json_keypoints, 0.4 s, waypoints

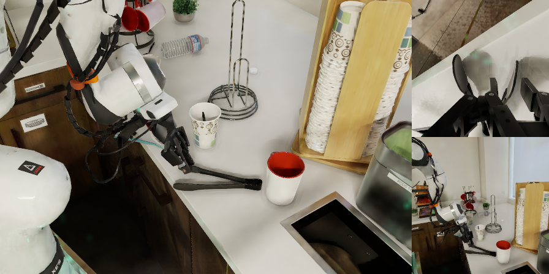R 439 21 29, 9 -52 -85, 85 49 -21, 34. Camera -74 -494 768, 56 50 -66, 66 -75 0
{"arm": {"points": [428.4, 84.2, 130.3, 416.1, 8.1, 34.4, 461.7, 34.3, 22.9]}}

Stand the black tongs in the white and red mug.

{"arm": {"points": [433.3, 84.3, 123.8, 420.8, 8.3, 27.9, 466.4, 33.9, 16.7]}}
